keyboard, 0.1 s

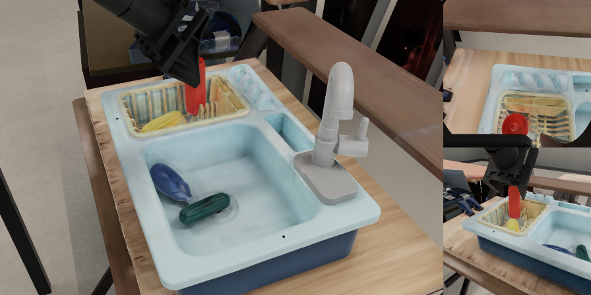R -60 335 598, 65 69 33, 46 0 -89, 60. Camera 460, 0 63 78, 100 1 0

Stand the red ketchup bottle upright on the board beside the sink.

> d2 f3 w1
